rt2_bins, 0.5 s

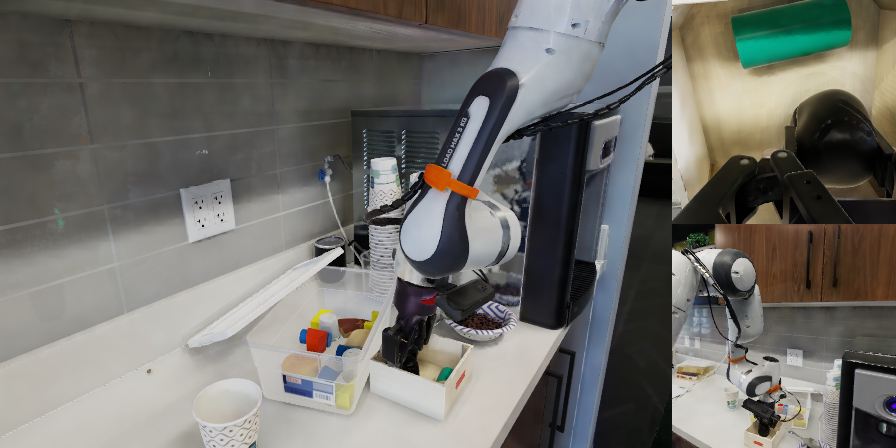R 478 24 33, 8 14 -99, -6 99 14, 45. Camera 113 550 488, 67 -69 -29, -72 -69 -3

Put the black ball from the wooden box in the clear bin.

0 124 123 188 128 128 128 241
